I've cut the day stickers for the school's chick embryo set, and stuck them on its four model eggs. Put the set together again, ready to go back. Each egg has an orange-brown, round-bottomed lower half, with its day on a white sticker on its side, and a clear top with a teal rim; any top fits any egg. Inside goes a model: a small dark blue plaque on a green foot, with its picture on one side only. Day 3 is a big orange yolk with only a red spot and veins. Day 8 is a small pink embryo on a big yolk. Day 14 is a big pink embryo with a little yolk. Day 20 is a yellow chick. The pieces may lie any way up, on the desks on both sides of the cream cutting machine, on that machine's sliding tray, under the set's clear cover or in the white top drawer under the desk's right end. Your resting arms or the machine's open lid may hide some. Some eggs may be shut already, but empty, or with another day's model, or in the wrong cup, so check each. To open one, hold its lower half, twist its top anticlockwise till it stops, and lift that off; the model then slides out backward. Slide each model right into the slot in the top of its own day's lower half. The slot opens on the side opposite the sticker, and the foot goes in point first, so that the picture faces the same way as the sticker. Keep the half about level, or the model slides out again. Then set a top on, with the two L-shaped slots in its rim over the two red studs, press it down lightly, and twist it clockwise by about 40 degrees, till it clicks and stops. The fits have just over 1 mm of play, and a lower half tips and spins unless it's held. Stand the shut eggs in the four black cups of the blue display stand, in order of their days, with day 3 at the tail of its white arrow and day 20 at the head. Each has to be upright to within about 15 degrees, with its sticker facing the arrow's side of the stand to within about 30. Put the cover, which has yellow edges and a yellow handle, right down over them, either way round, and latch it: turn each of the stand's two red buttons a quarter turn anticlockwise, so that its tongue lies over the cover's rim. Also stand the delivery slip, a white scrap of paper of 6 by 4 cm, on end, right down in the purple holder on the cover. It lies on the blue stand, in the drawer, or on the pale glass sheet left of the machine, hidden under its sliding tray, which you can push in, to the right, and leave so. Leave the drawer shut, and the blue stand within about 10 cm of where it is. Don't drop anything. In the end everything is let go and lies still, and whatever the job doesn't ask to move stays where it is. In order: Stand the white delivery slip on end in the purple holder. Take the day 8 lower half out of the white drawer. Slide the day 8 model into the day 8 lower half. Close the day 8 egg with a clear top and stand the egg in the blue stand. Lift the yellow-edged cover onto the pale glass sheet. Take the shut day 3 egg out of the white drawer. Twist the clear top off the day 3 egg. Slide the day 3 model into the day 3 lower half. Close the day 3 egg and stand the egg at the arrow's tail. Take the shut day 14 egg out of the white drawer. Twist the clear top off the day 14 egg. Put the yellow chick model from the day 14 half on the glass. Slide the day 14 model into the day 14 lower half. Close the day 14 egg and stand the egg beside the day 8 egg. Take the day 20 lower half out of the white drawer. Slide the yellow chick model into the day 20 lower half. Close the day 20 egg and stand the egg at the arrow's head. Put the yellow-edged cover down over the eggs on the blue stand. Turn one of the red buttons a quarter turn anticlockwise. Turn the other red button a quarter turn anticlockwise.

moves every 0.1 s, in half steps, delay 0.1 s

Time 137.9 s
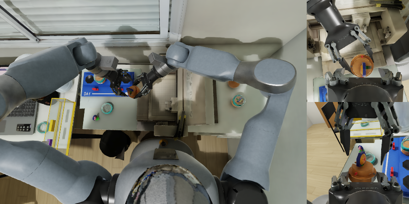C576 R461711311429560463474526593064e584628294 L460701313539591485476495403080e403573261

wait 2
L486476505
L471450508500500502500
L450468505502498508500
L436500494501496512500
L433518482497494514500e481502481
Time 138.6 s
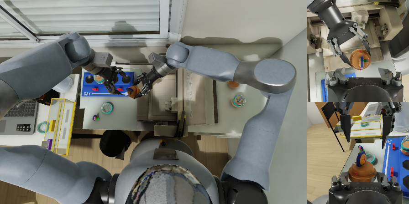C576 R461711311429560463474526593064e584628294 L453696314534593486477494403080e403571257

L441526478499496514500e479504485
L445534477501496514500
L446540473501496514500
L467524480500498508500
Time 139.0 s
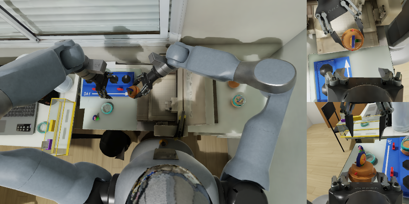C576 R461711311429560463474526593064e584628294 L440702310524596487480492402080e400571254

L469526480502496506500
L457536479503496510500
L450548467503496514500
L473528478502498508500
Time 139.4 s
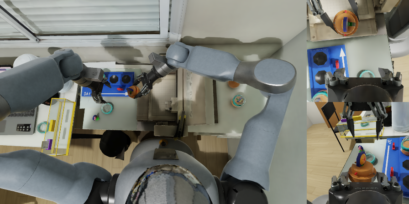C576 R461711311429560463474526593064e584628294 L431709306517598490483493402080e399571253

L473530478502496508500e484508493
L461542482507496512500e480512495
L456552471507496512500
L468556474505496510500
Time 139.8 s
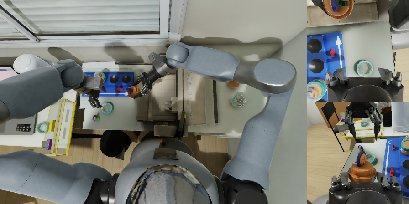C576 R461711311429560463474526593064e584628294 L423716303509599495486496401080e397572252

L479556481505496510500
L487550483504496508500
L491540485502498506500
L493528492
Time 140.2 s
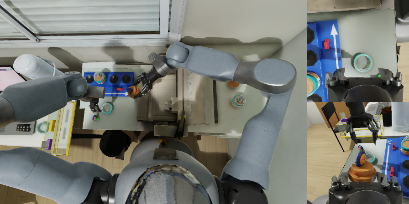C576 R461711311429560463474526593064e584628294 L418727300501600500489500401080e396575256

L496524494e487518509
L498522498e485520509
L502520500
L502516502
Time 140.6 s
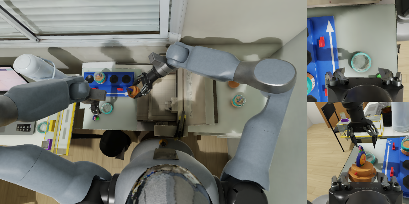C576 R461711311429560463474526593064e584628294 L418730299500600499489499401081e395578258

L502514502
L502514504
L502514504
L502512502
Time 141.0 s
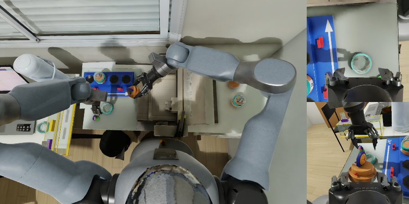C576 R461711311429560463474526593064e584628294 L418733299501600499489499401081e395579260

L502506502
L502502504
L500502504
hold
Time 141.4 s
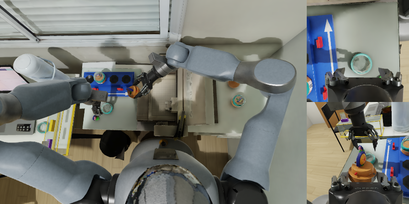C576 R461711311429560463474526593064e584628294 L418734299501600499489499401081e394580261

hold
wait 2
L502524498502502500500
L502542494502506502500
L501536488
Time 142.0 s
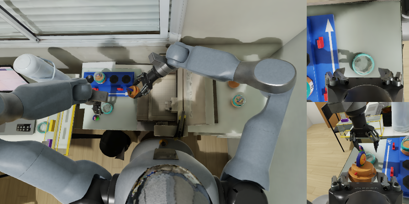C576 R461711311429560463474526593064e584628294 L418737300500600500488500401081e394582262

L500528494
L498528502
L498528500
L498516500e490516505
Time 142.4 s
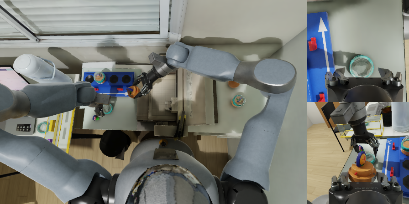C576 R461711311429560463474526593064e584628294 L418743299500600500486500401081e394586267

L498514500e490514501
L500514500
L500514500
L498512500
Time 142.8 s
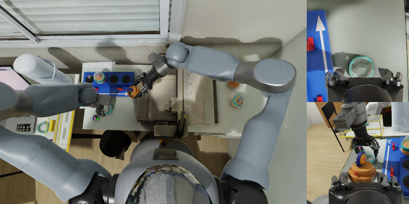C576 R461711311429560463474526593064e584628294 L418746299500600500486500401081e393589268

L498512500
L498512500
L500510500
L498506500
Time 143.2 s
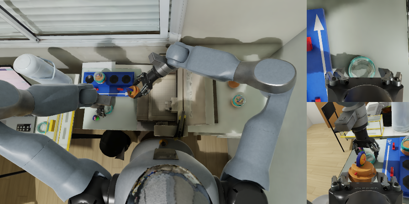C576 R461711311429560463474526593064e584628294 L418749299500600500486500401081e393591270

hold
hold
hold
hold
L500500500500500500460
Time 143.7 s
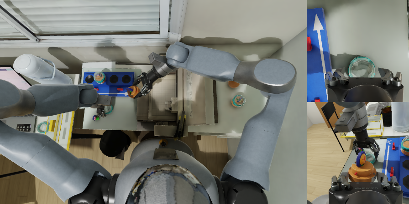C576 R461711311429560463474526593064e584628294 L418749299500600500486500401081e393592270

L500500500500500500460
L500500500500500500460
L500500500500500500460
L500500500500500500460
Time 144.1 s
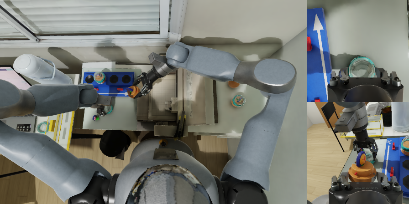C576 R461711312429560463474526593064e584628294 L418749299500600500486500401064e393591270

L500500500500500500460
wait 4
L500472500
L500444500
L514414507498502494490
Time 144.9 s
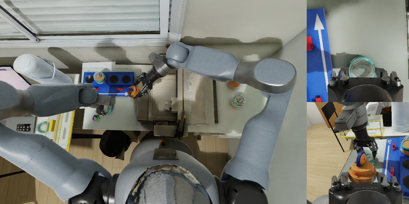C576 R461711312429560463474526593064e584628294 L418746299500600500487500401064e392589267

L527400510495502488490
L539396524497500486490e490458435
L544402531497498486490e487470445
L554404535497498484490
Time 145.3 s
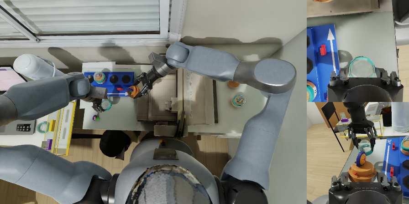C576 R461711312429560463474526593064e584628294 L423727300507600496486497401064e392579257

L554404537497498484490
L554404539495496484490
L556406541495494484490
L557408544493490484490e496498492
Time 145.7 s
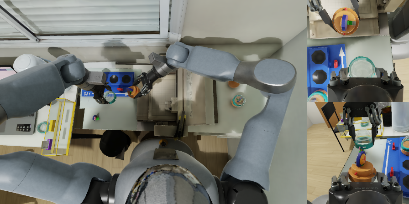C576 R461711312429560463474526593064e584628294 L436706307521597491489493401064e392576251

L558410540493490484490e494504498
L566416540493488482490
L572424538491486481490
L559474524493490486490
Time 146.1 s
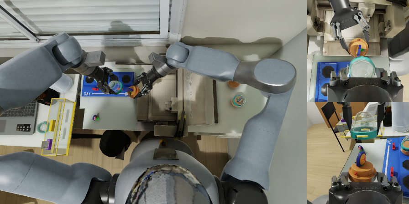C576 R461711312429560463474526593064e584628294 L448691313533594487496488401064e392576251

L540520508494494492490
L529538492494496496490
L528528494496498496490
L522518493e493514512
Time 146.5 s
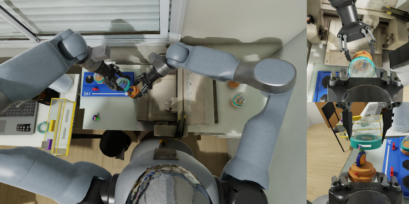C576 R461711312429560463474526593064e584628294 L455693315539591486500485401064e393578256

L514516493e493514510
L512516495
L510516493
L508514493
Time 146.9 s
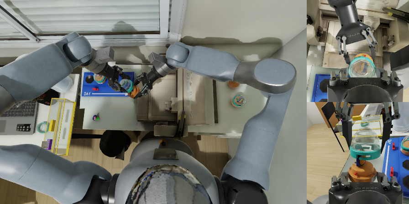C576 R461711312429560463474526593064e584628294 L458697315539591485500484401064e393580258

L508510494
L508510494
L510510495
L510510495
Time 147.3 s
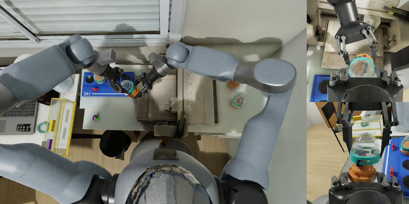C576 R461711312429560463474526593064e584628294 L459699315539591485500484401064e393581259

L506506494
L504502496
L504500496
L504500496
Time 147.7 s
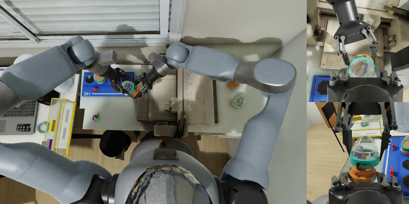C576 R461711312429560463474526593064e584628294 L459700314539591485500484401064e393581260

L504498496
L504498496
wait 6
L500504498
L502506498502500498490
L502510496502502496490
L500510494
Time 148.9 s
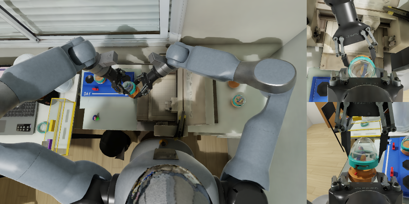C576 R461711312429560463474526593064e584628294 L460701314540590486499485401064e393581260

L500514496
L502514496
L502514496
L502514498
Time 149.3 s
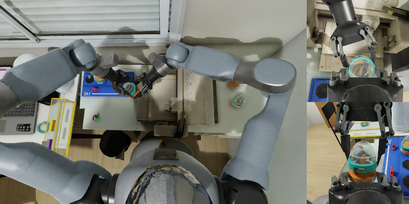C576 R461711312429560463474526593064e584628294 L461702313541590486498485401064e392582260

L504514498
L504512498
L504512498
L504514498
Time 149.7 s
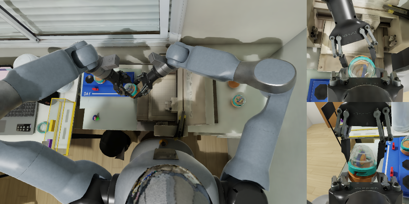C576 R461711312429560463474526593064e584628294 L462705313541590485498485401064e392583261

L504512498
L504508498
L502504498
hold
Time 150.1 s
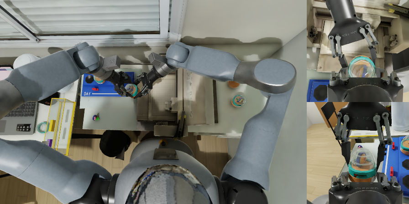C576 R461711312429560463474526593064e584628294 L462706312541590486498485401064e393583262

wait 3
L500502500506514496490
L500502500512528495490
L500502500514532493490
L498502500514532493490
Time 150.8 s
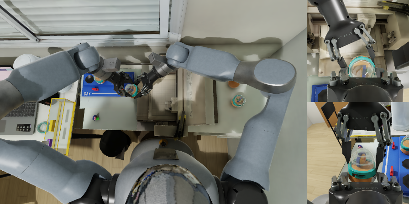C576 R461711312429560463474526593064e584628294 L462706312541590486485491402064e392584262

L498502502516530495490
L498502502516530495490
L500500500516532495490
L500500502514532495490
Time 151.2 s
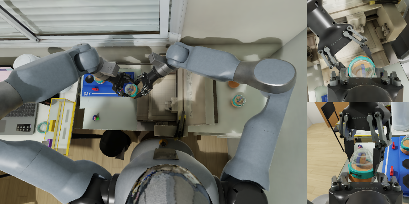C576 R461711312429560463474526593064e584628294 L462706312541590486462503407064e391585262

L500502502514532493490e482520499
L500502502514532493490e478522497
L500502502516530493490
L500502504516530495490
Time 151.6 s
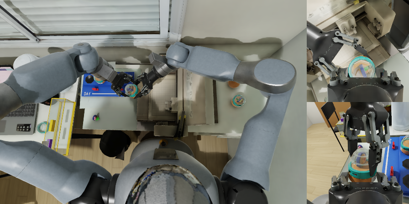C576 R461711312429560463474526593064e584628294 L462706312542590486442515420064e388588261

L500502502508518496490
L500500502502506498490
hold
hold
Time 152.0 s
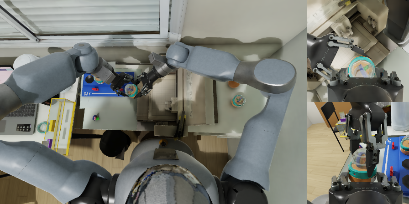C576 R461711312429560464474526593064e584628294 L462707312542590486434520427064e387589261

hold
R500498500500500502517
R500498500500500502517
R500500500500500500515
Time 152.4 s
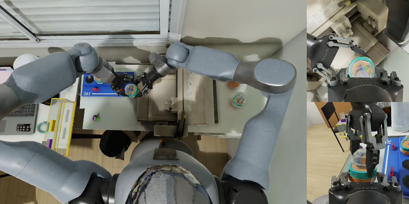C576 R460710312428559463474526593069e584628294 L462706312542589486434520428064e387589261

R510516503500500496506 L500500504
R508514504
R504508504
R502506500
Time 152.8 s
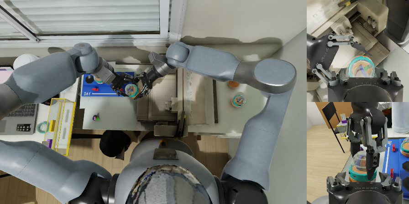C576 R461710312428559463473526593079e584628294 L462707312542589486434520428064e387589261

R502504500
hold
R524484507500504500500
R545464515500506500500
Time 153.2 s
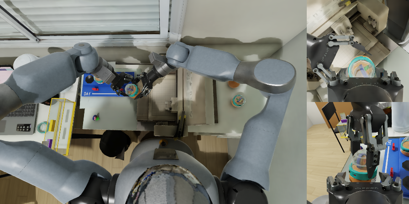C576 R461710312428559463474526593079e585628294 L462707312542589486434520428064e387589261

R543464519
R542466505504510502500 L496498502502502502490
R553464491506518504500 L494498506504504506490
R565456488506522506500 L496496508506504506490
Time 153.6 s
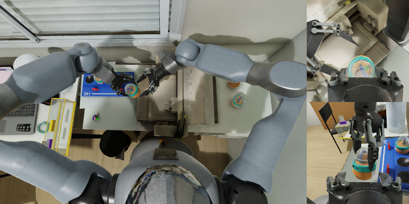C576 R470704314426559469480524595079e593624289 L462707313541590486433520428064e387589261

R541468482504514504500 L498496506504502504490
R541470480504514504500 L492494507507506508490
R549466479504518506500 L487492511511512515490
R563460478504520506500 L487490515513514517490
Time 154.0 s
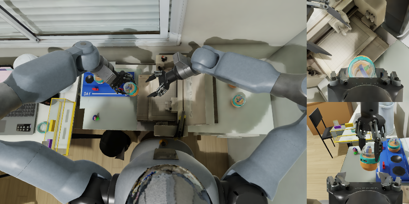C576 R481698312421558481492520598079e609621278 L460706315536593489429519432064e389587261

R539470478504512504500 L491494509507510512490
R539470480504514506500 L489494509507510512490
R551468479504518506500 L485492513509514515490
R564464476506522506500 L485490517511516517490
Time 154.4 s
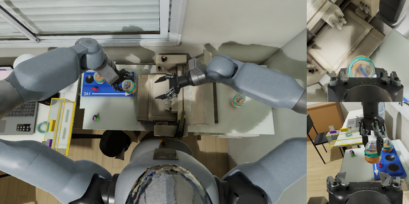C576 R491692309417555492503518598079e621621263 L458705318526596493422517439064e393583262

R539472478506514504500 L489494509507510512490
R539472478504512506500 L488494507507510512490
R551468481504516506500 L481494511509514515490
R563464482506520506500 L481492513511516517490
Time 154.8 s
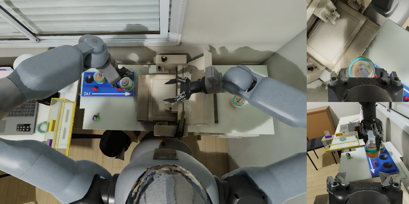C576 R501686305415552504514515598079e631623245 L455703321516599498416513448064e396580262

R539472482506514504500 L488494507507512510490
R539472482504514506500 L488496505505512510490e504496500
R553468481504516506500 L480498507507516514490
R563464482506520506500 L480498505509518517490
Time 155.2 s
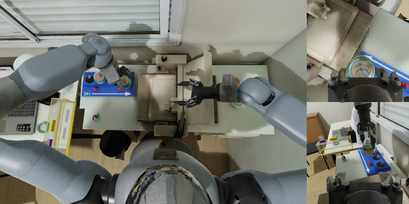C576 R514680301414548517526513596079e637629223 L451702324506600503409507458064e398578262

R541472486506514504500 L486498501505512512490
R539470484504514506500 L484500499505512510490
R553466483504516506500 L476502501507516514490
R563462484506520506500 L476502497505518516490
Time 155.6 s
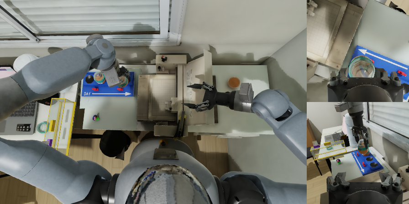C576 R524675298415545528537513592079e637637203 L447702325497600508405500468064e400577262

R543472489506514504500 L482502495503512512490
R541474488504512504500 L480504495503514512490e498500498
R553470485504516504500e469524416 L472506494505518514490
R565464486506520504500e460522403 L475508490505520514490
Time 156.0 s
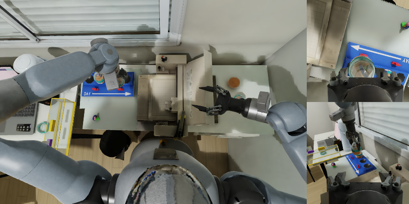C576 R533670296417542536544512589079e633644187 L443703325490599512403493477064e401576262

R541478486502512502500 L485506489501512510490
R543484489502512502500 L481506489501512510490
R557484485504516502500 L473508490503518514490
R571482486504520502500 L471510486501522516490
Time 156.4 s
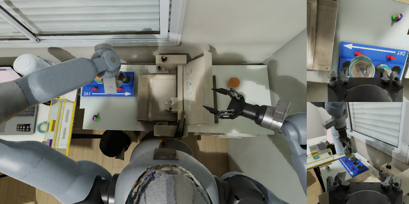C576 R543666293420539545553511584079e626647172 L440704324484597516402486488064e401575261

R569494486504518502500e452490427 L473510484499522516490
R573506486504520502500e452478431 L471510486501522516490
R569514486500518502500 L473510486501522516490
R565524490500518502500 L471510486497522516490
